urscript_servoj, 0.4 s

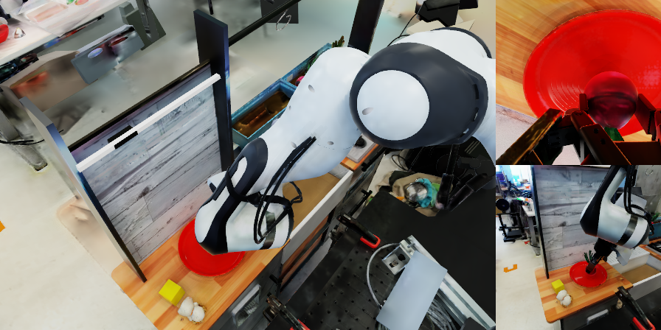R joints -11 54 21 -119 32 188 -69, 579 92 53, 26 22 -94, -59 80 2, 49. Camera 219 348 916, 43 -44 -79, -72 -70 0
servoj([-0.1859, 0.9445, 0.3644, -2.0721, 0.5670, 3.2859, -1.2038])
rq_move(111)

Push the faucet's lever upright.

servoj([-0.1594, 0.9821, 0.3519, -2.0285, 0.5822, 3.3052, -1.2020])
rq_move(227)
